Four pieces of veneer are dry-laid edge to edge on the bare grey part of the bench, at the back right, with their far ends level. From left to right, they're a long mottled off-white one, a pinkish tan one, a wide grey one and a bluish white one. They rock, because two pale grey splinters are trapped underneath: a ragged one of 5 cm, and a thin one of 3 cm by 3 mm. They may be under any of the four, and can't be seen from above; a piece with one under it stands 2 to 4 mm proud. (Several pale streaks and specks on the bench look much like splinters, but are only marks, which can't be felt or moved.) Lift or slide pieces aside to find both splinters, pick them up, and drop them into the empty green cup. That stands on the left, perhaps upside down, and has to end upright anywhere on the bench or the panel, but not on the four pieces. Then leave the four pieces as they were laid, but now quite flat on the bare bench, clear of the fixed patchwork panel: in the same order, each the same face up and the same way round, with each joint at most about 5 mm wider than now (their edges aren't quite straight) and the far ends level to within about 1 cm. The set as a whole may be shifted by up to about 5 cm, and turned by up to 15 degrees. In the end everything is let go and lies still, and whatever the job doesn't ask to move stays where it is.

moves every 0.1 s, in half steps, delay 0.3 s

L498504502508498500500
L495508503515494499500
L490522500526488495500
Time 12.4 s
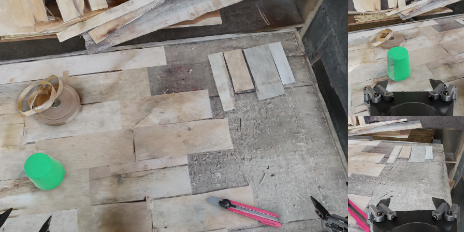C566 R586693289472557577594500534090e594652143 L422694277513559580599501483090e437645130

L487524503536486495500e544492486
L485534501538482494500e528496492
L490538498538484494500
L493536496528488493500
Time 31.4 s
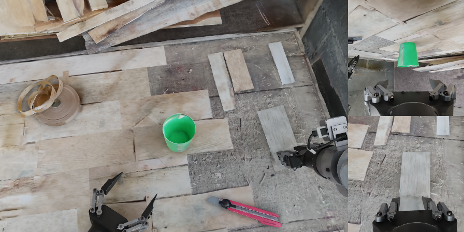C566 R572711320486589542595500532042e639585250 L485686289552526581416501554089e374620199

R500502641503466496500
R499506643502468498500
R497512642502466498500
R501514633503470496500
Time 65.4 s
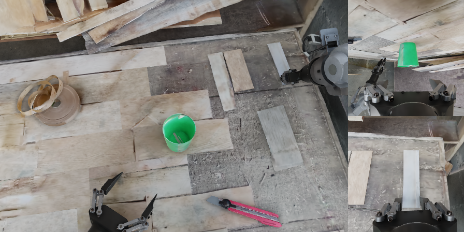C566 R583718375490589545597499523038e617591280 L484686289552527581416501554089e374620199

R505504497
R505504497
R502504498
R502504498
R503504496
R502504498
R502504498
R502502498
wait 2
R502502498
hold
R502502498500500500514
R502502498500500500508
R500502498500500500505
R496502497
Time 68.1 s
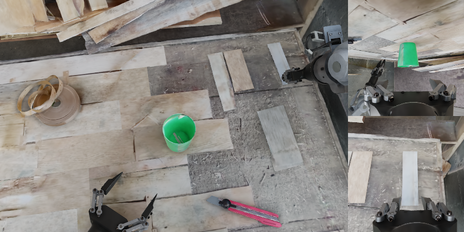C566 R584715374491589544597499523045e618589278 L484686289552527581416501554089e374620199

R496488507
R496490507
R497494505
R498496502
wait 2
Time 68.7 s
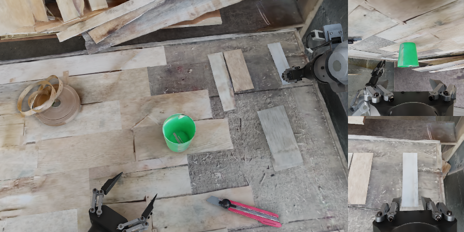C566 R583714375491589545597499523045e618589278 L484686289552527581416501554089e374620199

hold
hold
R497494483500500500540
R495488466500500500540
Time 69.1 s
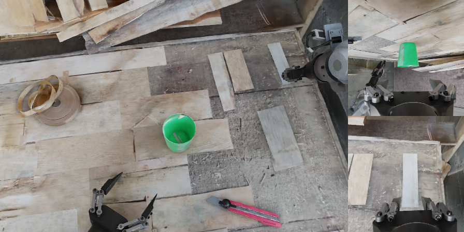C566 R583713375490589545597499523045e618589278 L484686289552527581416501554089e374620199

R491484435498500500534
R488482410498500500515
R483486386498500500505
R479494373
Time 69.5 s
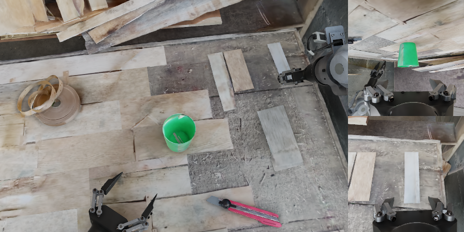C566 R583711371491589545597499522080e621587275 L484686289552527581416501554089e374620199

R478502367
R478506369
R478512369
R478516369e550530427
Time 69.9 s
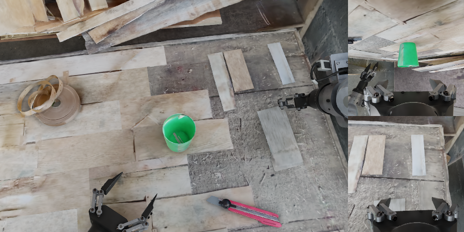C566 R581708350492589545598498521089e631583263 L484686289552527581416501554089e374620199

R480518378498500502500e545536432
R480518388
R484514417
R488512440
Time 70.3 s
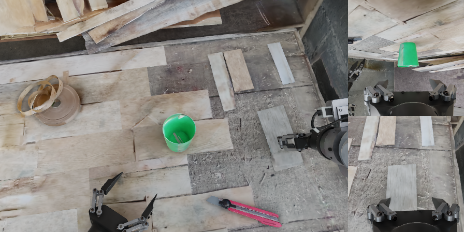C566 R578710325492589545598498521089e640586249 L484686289552527581416501554089e374620199

R495504473
R498504487
hold
hold
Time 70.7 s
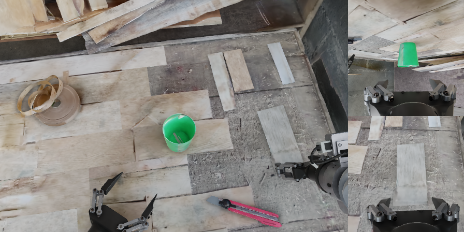C566 R575713310491589545598499521089e644591241 L484686289552527581416501554089e374620199

hold
R501510504
R500518510500502500500
R499522514
R499522514500504500500
R500518508
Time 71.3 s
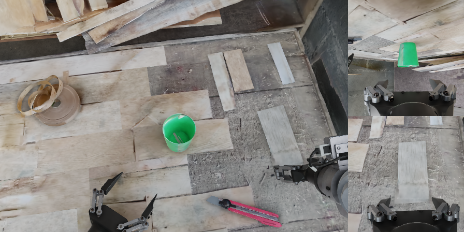C566 R575714310491589545598499521089e644591242 L484686289552527581416501554089e374620199

R503516505
R504512501
R502510502
R502506502
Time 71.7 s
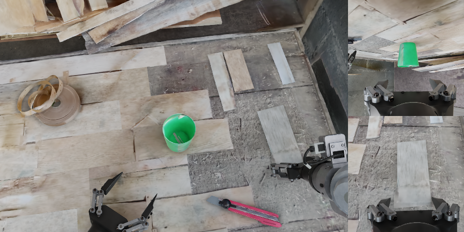C566 R574718312491589545598499519089e642591248 L484686289552527581416501554089e374620199

R502502502
hold
hold
hold
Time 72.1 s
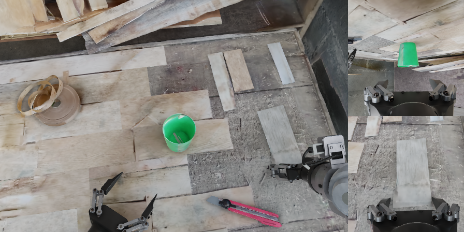C566 R574719312492589545598499519089e641591249 L484686289552527581416501554089e374620199

hold
R502502500500500500477
R502502500500500500477
R502502498498500500482
R503504496498500500486
R503504496498500500486
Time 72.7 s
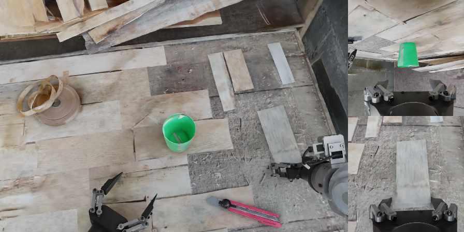C566 R574719313491589546598499520082e641591249 L484686289552527581416501554089e374620199

R503504495498500500486
R503488496
R502472498
R496466528
R491472553
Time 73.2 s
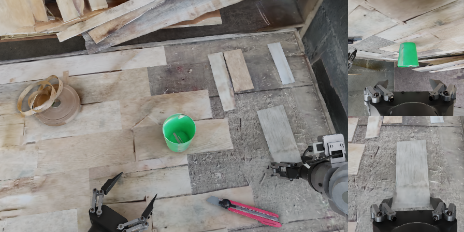C566 R574718313491589545598499520080e641591249 L484686289552527581416501554089e374620199

R491482594
R490492618504498499490
R492498629
R492498627
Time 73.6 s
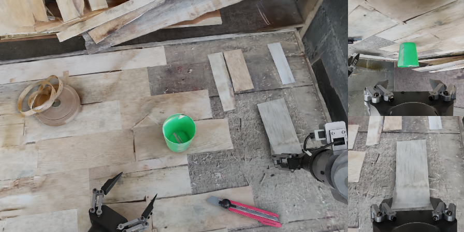C566 R573714319491589544598500520080e640589251 L484686289552527581416501554089e374620199

R492496629
R492496629e451516561
R496500609502500498490e459522551
R496502591
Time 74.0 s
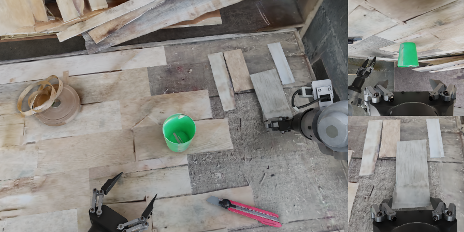C566 R571714343491589545598499521080e630587265 L484686289552527581416501554089e374620199

R497516553
R499524526
R501520504
R499506504
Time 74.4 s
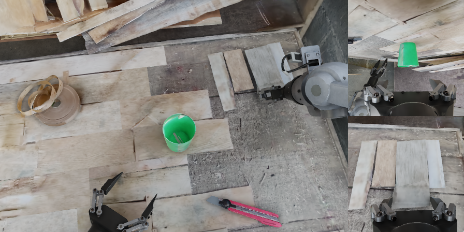C566 R569714362491589545598499521080e621589275 L484686289552527581416501554089e374620199

R499498504
hold
hold
hold
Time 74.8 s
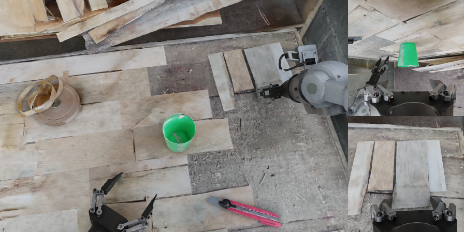C566 R569717364492589545598499521080e619591277 L484686289552527581416501554089e374620199

R500502500500496500490
R500506500
R504512499
R504516499
R502510498
R504504501
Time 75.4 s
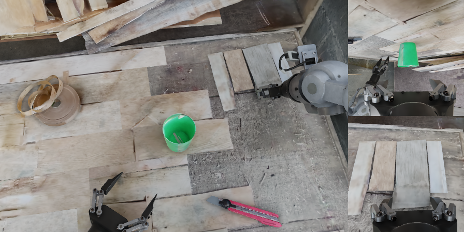C566 R569718364491589545597499523080e619592278 L484686289552527581416501554089e374620199

R502504498
R502504498
R503504496
R503504496
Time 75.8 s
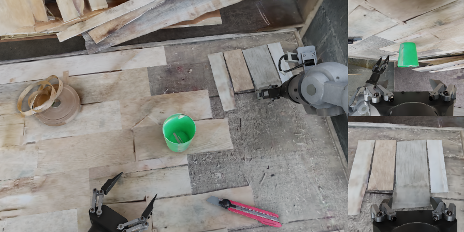C566 R569719364490589545597499523080e619592278 L484686289552527581416501554089e374620199

R503504496
R503504496
R503504496
R502504498
R502504498
R503504496
R503504496
R503504496498500500514
R503504496498500500508
R503504496498500500506
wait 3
